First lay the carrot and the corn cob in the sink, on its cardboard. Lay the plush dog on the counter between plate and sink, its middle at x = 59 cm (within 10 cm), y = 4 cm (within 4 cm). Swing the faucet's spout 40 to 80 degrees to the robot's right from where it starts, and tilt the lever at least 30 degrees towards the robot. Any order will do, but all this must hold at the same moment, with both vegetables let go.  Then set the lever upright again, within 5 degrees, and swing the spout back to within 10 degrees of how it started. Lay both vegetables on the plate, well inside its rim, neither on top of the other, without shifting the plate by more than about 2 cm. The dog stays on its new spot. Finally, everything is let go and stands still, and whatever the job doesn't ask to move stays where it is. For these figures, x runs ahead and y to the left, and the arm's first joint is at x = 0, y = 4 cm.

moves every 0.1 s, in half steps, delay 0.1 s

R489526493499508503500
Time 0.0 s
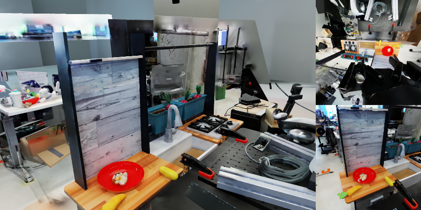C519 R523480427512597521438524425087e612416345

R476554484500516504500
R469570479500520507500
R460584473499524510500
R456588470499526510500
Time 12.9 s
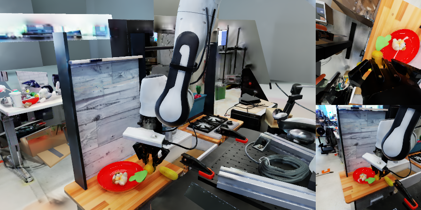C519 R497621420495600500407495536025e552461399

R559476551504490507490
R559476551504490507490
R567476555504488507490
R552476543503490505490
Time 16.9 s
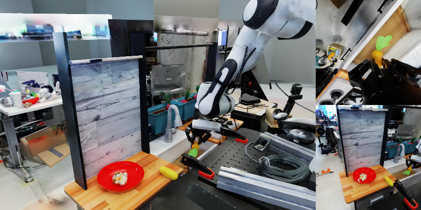C519 R549643494486599507401486496025e598491433

R496564521507494493490
R498554520506494494490
R501546518506494494490
R502540515506494494490
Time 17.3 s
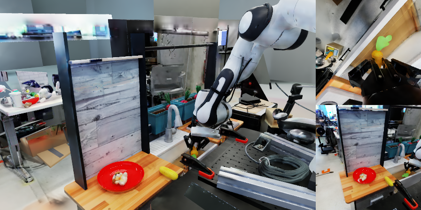C519 R548651495486599508401487495025e596499433

R503534512506496494490
R502530511506496494490
R502526511506496494490
R502526511504496495490
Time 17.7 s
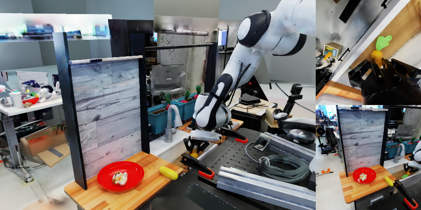C519 R548655496487599508401487495025e596503433

R502526511504496495490
R502520508504496495527
R501516506504496495527
R501510506504496495527
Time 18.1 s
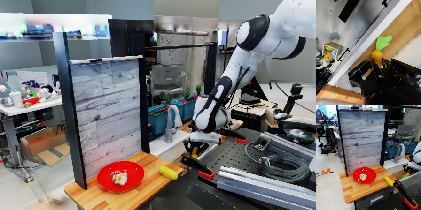C519 R548657496487599509401487495033e595505433

R501508506504496495519
R501506506504496495510
R503506505504496495500
R502506503502496496500
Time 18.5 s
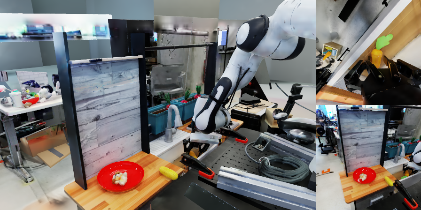C519 R548657496487599509401488494052e595506432

R502504503
hold
hold
hold
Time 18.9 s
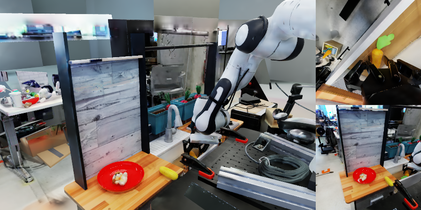C519 R548658497488599510401489492052e594507432

hold
hold
hold
hold
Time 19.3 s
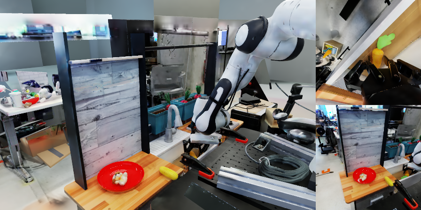C519 R548658497488599510401489492052e594507432

hold
R504462495500498500500
R507426493
R521384478501486502500
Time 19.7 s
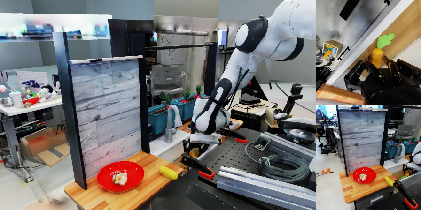C519 R548657498488599510401489492052e595503432

R537352461499476503500
R540344427499462503500
R531378427498468504500
R520388401498462504500
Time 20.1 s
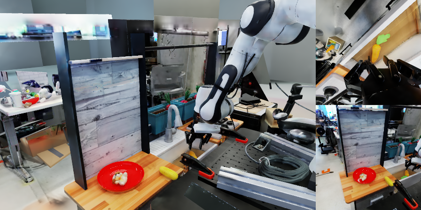C519 R552640495489599510402491481052e598489433

R491416393497462502506
R466432387496462500506
R451442392496464498505
R457452418497472499500
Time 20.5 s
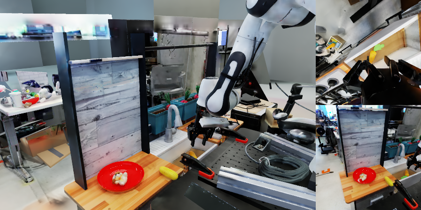C519 R550632482489599505406491466059e599477431

R452460426498476497500
R450464430500476496500
R447468425499476494500
R461472440499480494500
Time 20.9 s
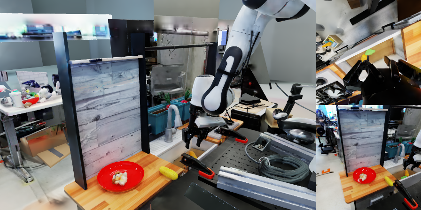C519 R541630472490599503410492457059e593473429

R461472437499482491500
R463470436499482491500
R456470428498480489500
R466470441499484491500
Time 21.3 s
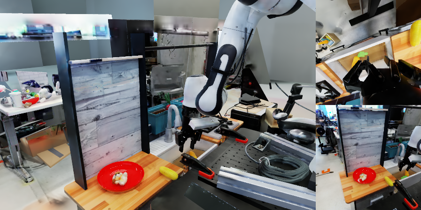C519 R532628463492600501415494448059e586470426

R466470436500484493500
R467468431500484493500
R465468423500482493500
R475470436500486493500
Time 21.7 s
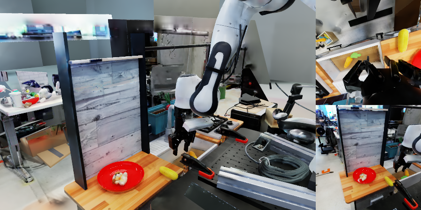C519 R525627454495600500419495442059e579468423

R474470431500484493500
R476470430502484492500
R477472427503484493500
R480472433501486495500
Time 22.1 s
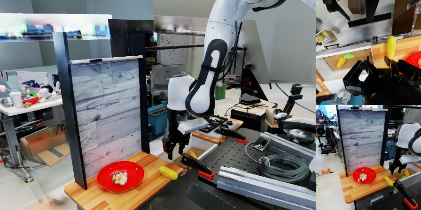C519 R519626444497600499424497436059e573466419

R485478441501488495500
R491482451502490496500
R498486462502492496500
R501486467501492497500
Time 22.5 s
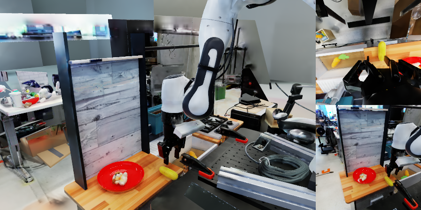C519 R515625436499600499427499432059e569464416

R498486471502494499500
R499486475
R500486477502496499500
R497486476
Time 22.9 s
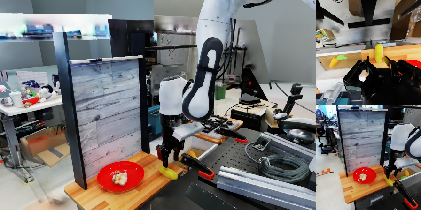C519 R514626433500600499429500430059e566464414

R497486476500494500500
R500484481
R503484486
R504484491
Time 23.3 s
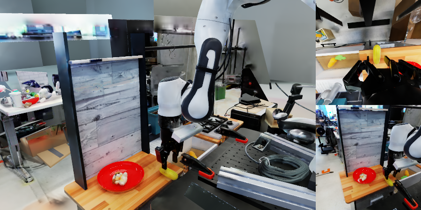C519 R513626431501600499430500429059e565464413

R504484491
R504484491
R505484492
R501486495
R501490497
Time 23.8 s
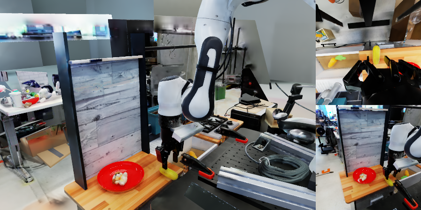C519 R514625430501600499430500429059e565463413

hold
hold
R498504501
R498506501
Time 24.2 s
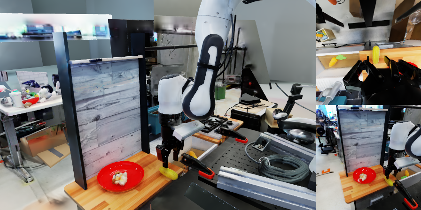C519 R514624430501600500430501428059e565462412

R498506501
R496504500
R497504499
R497504499
R497506499
R497506499
R493528500
R487550501500496500500
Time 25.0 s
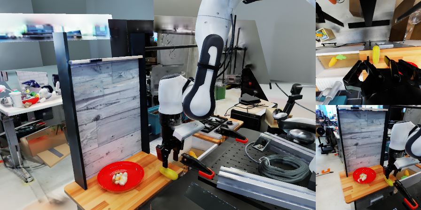C519 R514624430501600500431500428059e565463412

R485562502
R483564506
R485556507
R487546510
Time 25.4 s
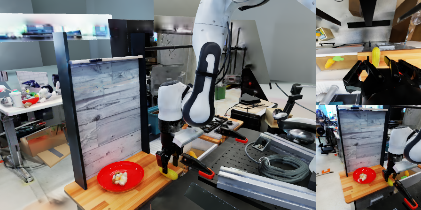C519 R513631429501600499432500427059e562468413

R488534512501500502460
R490524511501500502460
R489516509501500502460
R491510508503500501460
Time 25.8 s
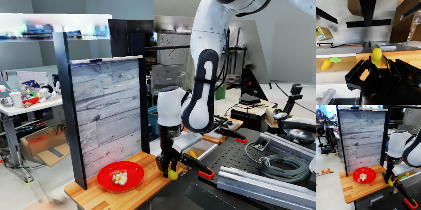C519 R513635429500600499432500427036e561471413

R493506507503500501464
R494506506502500499474
R494506506500500500478
R495506503500500500478
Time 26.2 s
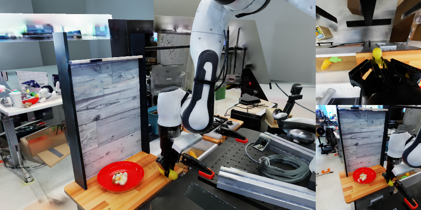C519 R513635430500600500432500427022e560472413

R495492503500500500478
R495476503
R497448502
R500418500
R506422499
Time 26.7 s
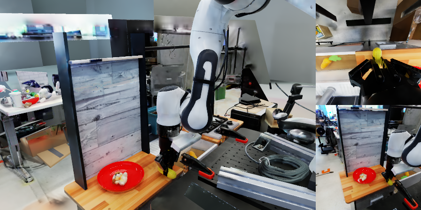C519 R510633431498600500432499427022e561470413

R516436495
R524456493499502494490
R524472490496500493490
R523480488496502493490
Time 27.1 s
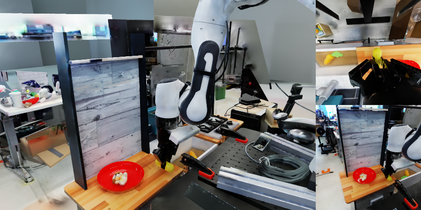C519 R509627431498600501432499427022e563465412

R522480489497502495490
R516480492
R511484495
R505488497
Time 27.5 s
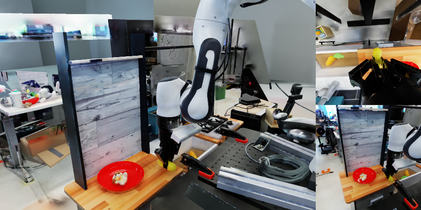C519 R512625430500600500432500427022e564464412

R500496500
hold
R498504501
R498506501
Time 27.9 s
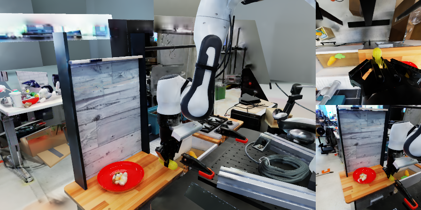C519 R512624430500600500431500427022e565462412

R498506501
R497506502
R497506502
R497506502
R497506502
R497506502
R505498523501512502490
R512492542503524501490
R523498568505536501490
R530504585507546503490
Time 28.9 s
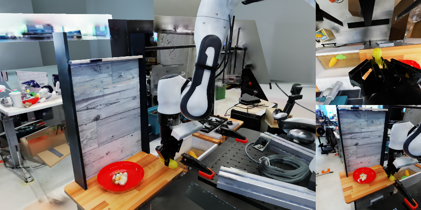C519 R514624434500600500426500433022e565462413

R523506565507538503490
R522510566506538506490
R518516568507542507490
R512516558505536509490
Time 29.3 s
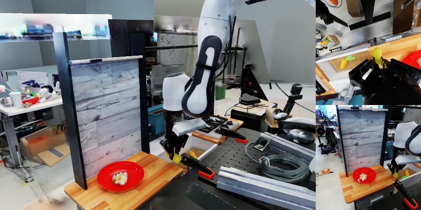C519 R520624445501600503415502447022e567463414

R517520567507540507490
R520524572507544507490
R512520558506536506490
R511526557509538506490
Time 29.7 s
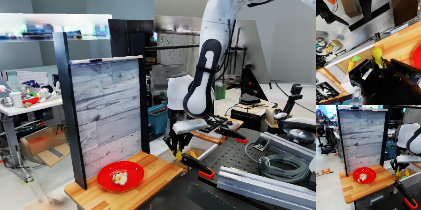C519 R524626454501600505407503464022e568466416

R510532559510544505490
R510544559510550505490
R506552560513552506490
R488568549511552510490
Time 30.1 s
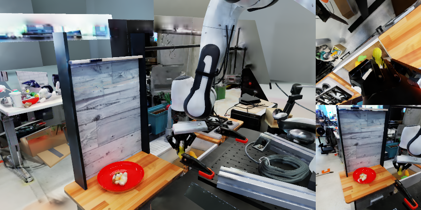C519 R528631462502600508401503485022e568471418

R474580542509552515490
R460590531505544520490
R456592524504536521490
R459586521503530520490
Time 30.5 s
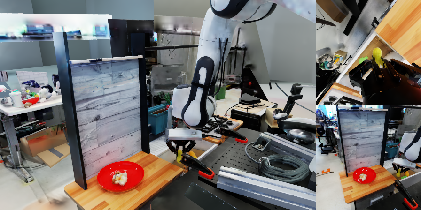C519 R526641466498600509400497506022e565480420

R463564516501522518490
R467552515502516515490
R472542515501514513490
R475538513500512512490
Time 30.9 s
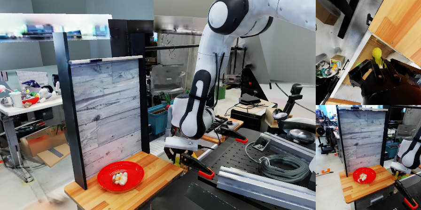C519 R524650467493599509401492514022e565490421

R476534510500510512490
R479528508502508511490
R483526506502508508490
R484524505502506508490
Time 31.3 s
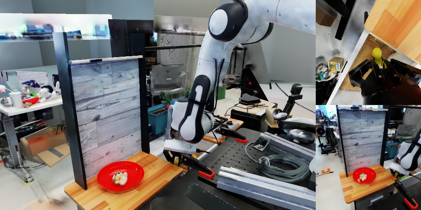C519 R523654468491599509402490516022e566495422

R483524503502506508490
R483524503502506508490
R484518505501506506490
R484512505501504506527
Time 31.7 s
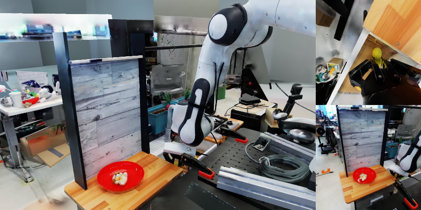C519 R522657467491599509402490517022e566498422

R486508504501504506527
R488504503501504506527
R490504503501504506518
R490502503501504506508
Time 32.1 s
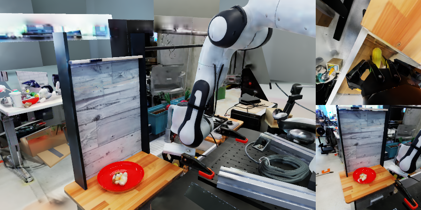C519 R521657468490599509402489517049e567499422

R492502502502504503500
R494502501
R495502499
hold
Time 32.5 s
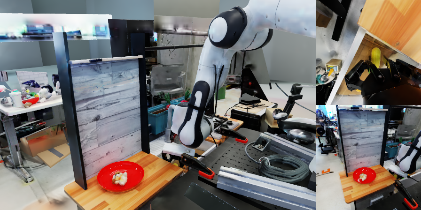C519 R521658468489599510403487519048e567499422

hold
hold
hold
hold
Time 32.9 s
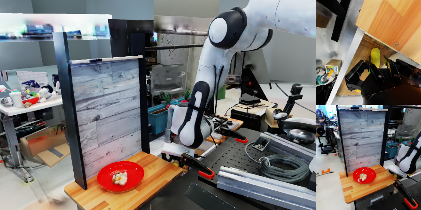C519 R520658468488599510403487519048e567500422

hold
R504500502
R507500503
R507500503
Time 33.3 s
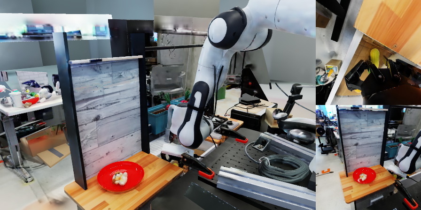C519 R520658468489599510403487519048e566500422

R504498502
hold
hold
hold
